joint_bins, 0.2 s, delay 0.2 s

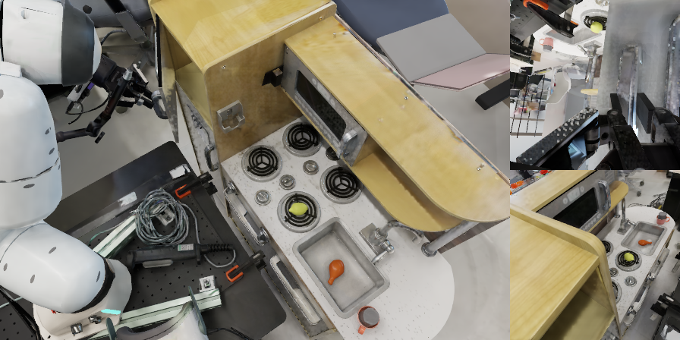R joints 34 32 40 -119 -60 82 150, 313 338 324, 54 -69 -48, 73 67 -15, 22. Camera 231 -318 1149, 23 38 -90, 86 -51 0

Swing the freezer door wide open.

138 132 124 142 140 127 131 0
